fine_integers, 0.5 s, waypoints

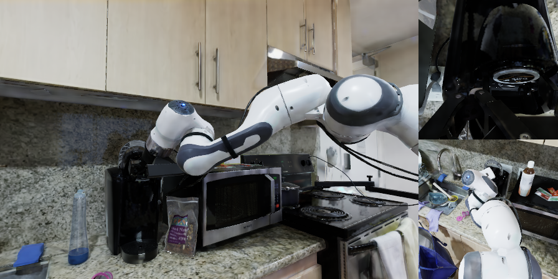R 896 -29 278, 72 -30 -62, 38 92 0, 58. Camera 316 536 375, 48 -88 5, -88 -48 0
89647,-2886,27792,4374,22104,-2165,5813

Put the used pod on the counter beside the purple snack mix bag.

89800,-2885,27485,4327,22031,-2142,5767
